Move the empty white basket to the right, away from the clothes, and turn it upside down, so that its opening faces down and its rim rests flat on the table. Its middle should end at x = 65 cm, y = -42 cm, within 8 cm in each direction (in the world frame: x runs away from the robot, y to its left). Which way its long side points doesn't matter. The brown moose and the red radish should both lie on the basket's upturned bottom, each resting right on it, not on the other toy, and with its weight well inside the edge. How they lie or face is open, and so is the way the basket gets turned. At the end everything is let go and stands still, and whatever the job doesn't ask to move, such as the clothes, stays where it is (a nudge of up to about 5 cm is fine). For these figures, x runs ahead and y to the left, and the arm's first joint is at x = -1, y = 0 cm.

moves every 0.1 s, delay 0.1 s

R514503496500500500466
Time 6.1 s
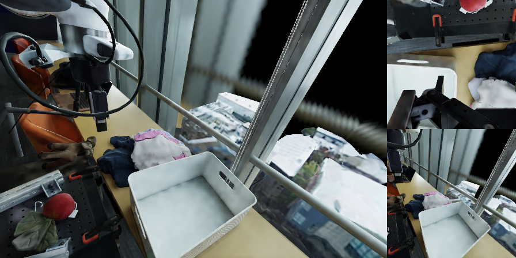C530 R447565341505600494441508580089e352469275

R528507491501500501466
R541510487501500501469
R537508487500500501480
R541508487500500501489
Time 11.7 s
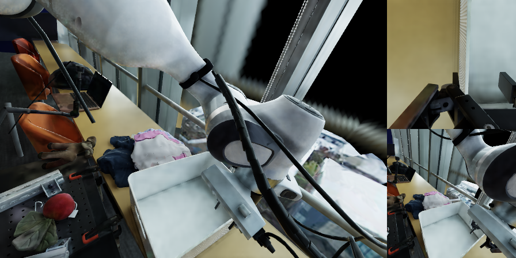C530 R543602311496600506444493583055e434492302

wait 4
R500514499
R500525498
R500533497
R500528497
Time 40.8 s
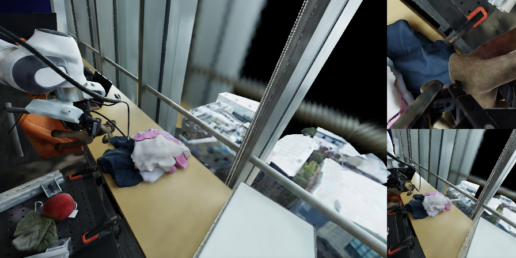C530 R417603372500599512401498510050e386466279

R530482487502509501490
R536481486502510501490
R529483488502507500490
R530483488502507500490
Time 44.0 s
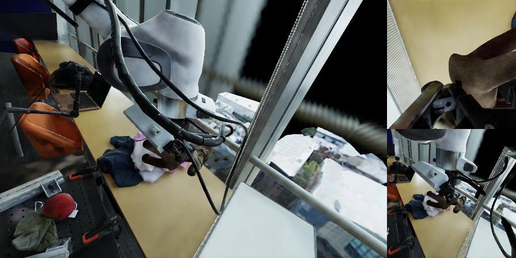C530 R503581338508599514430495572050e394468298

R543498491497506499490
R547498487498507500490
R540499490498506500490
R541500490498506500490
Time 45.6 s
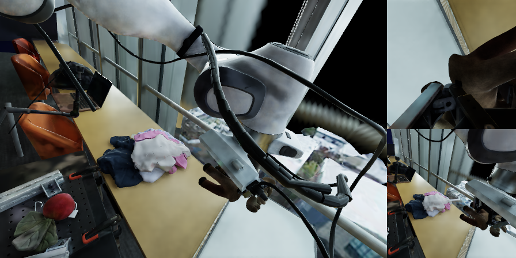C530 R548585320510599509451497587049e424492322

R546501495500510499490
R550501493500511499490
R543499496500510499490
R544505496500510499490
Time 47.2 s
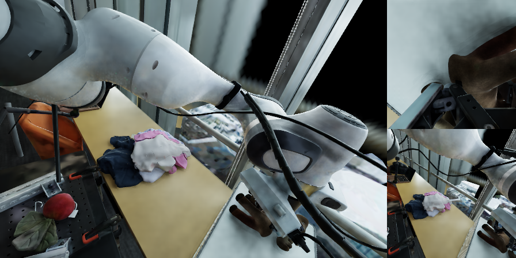C530 R572602311509599506464497593049e448521313

R511502508501503496490
R510501508501503497490
R509500508501503497490
R509499508500503497490
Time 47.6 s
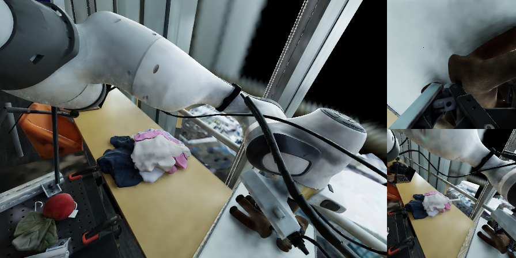C530 R573603311509599507465497594049e448521313

R509499508500503497490
R509499508500503497490
R508499508500503497490
R507499508500503497490
R505499506
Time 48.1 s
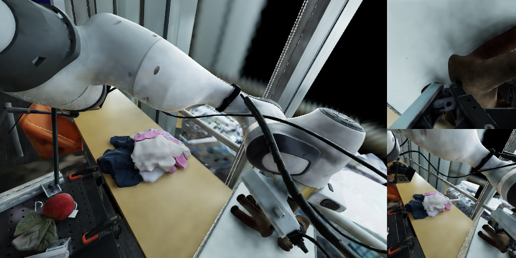C530 R574603312511599507466497594049e448522313

R503499504
R501499502
hold
hold
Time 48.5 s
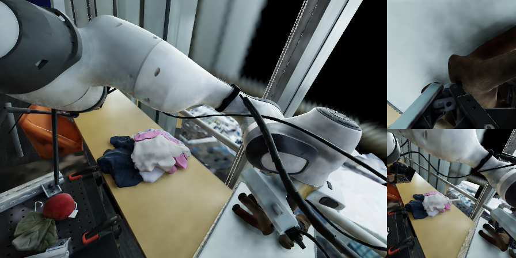C530 R575603313512599507467498595049e448523313

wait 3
R498499499
R498499499
R498499499
R498500499
R498500499
R498500499
R498500499
hold
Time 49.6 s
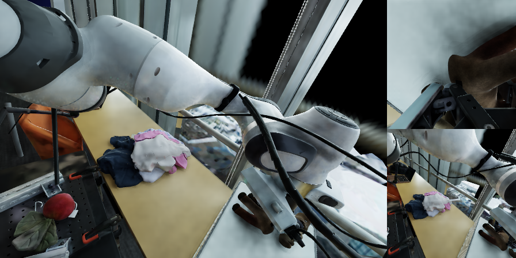C530 R575603313513599506468498595049e448522313

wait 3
R499500499500499501527
R499500499500499501527
R499499499500499501527
R499499499501499500519
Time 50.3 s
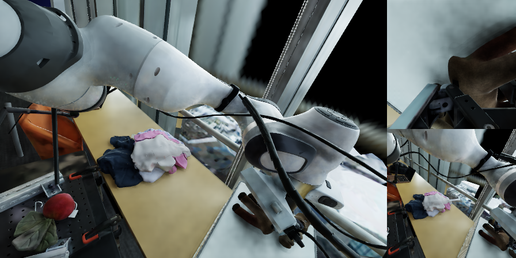C530 R575603313512599506468498595060e448522313

R500498500501499500510
R500498501
R501497501
R501497501
R501497501
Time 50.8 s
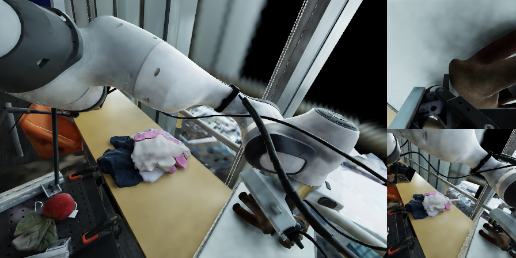C530 R575604313512599506468498595075e448522313

R501497501
hold
hold
R497477500
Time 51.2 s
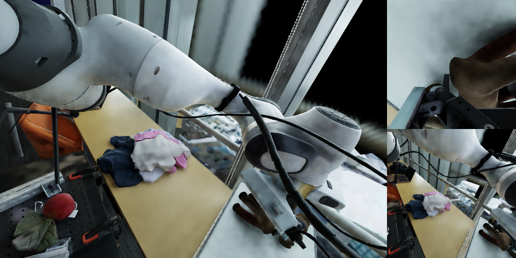C530 R575603313512599507467498594075e448521313

R494454498
R484435498500500501507
R475424496499500501507
R462441497497496504512
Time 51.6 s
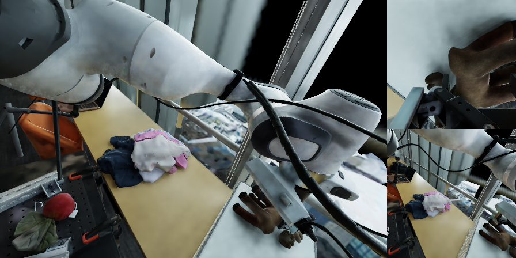C530 R574588313513599509467496594083e445515313

R450463501496494506506
R443484503495492508505
R453497501495494506500
R451502501495493506500e469465511
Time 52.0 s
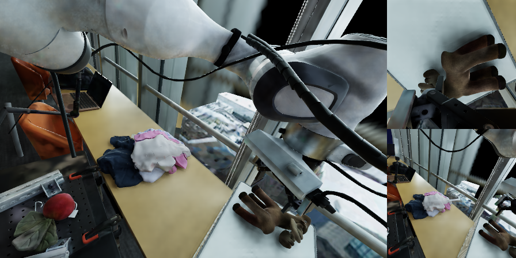C530 R563577314508599508460496592089e438503315

R449502499495493506500e467464508
R446500499495492506500
R456499501497494504500
R456498502497494503500
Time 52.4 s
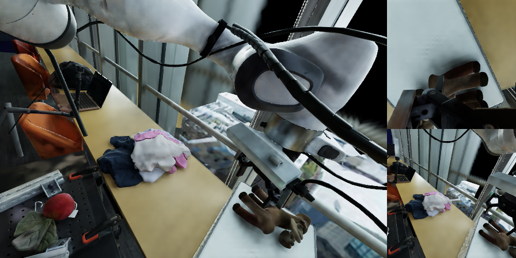C530 R550577316500600505453496588089e431496318

R454499501497493503500
R449499499496492503500
R458499498496494502500
R457499499497494502500
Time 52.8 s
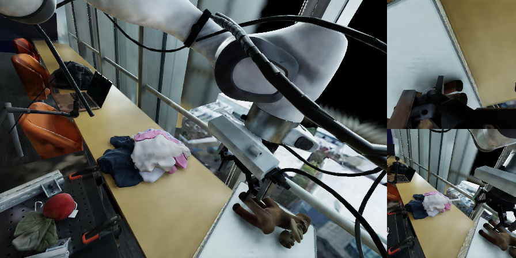C530 R537577318495600503447495584089e423488318

R455500499497494502500
R451502498496493503500
R461501497497494501500
R460502498497494501500
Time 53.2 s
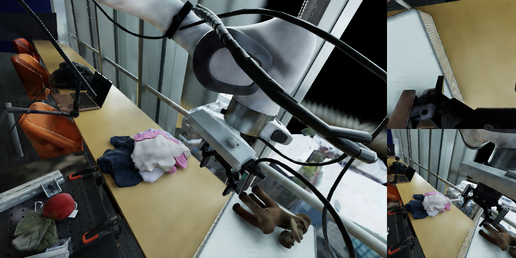C530 R525578319490599500441494580089e415482317

R458503498497494501500
R454504498496493502500
R463503498497495501500
R462504499498496501500
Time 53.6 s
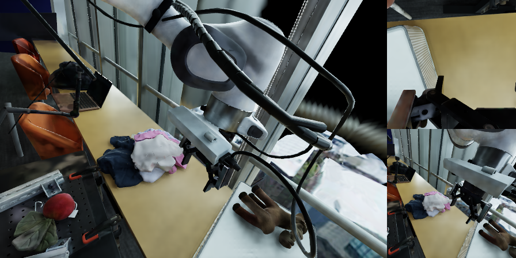C530 R512579321485599496435493575089e408477315

R461506498498496500500
R456508499497496500500
R465506499
R463507501498499499500
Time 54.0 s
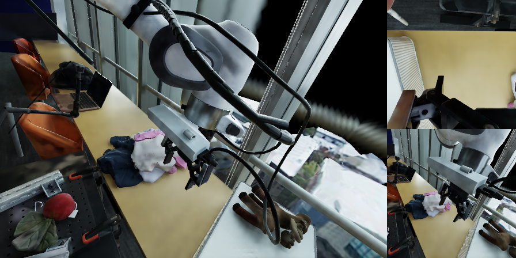C530 R501582322482598493429492570089e402473310

R462508500499499500500
R458510500498499500500
R467508500
R466510501499500499500
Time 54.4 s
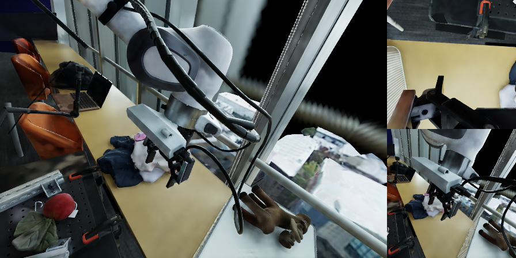C530 R489585323479597490426491567089e397470303

R464511502499499499500
R460514502499499499500
R468511502
R467512503499500498500
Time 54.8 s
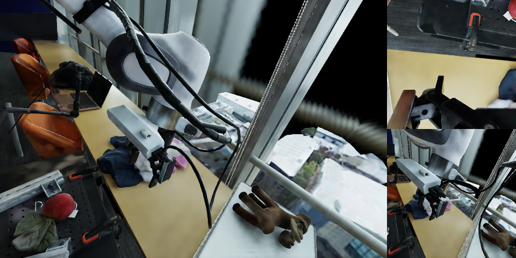C530 R479588323477597488424489564089e394468297

R465513503499499499500
R461516504499499499500
R470513504
R469514504499500498500
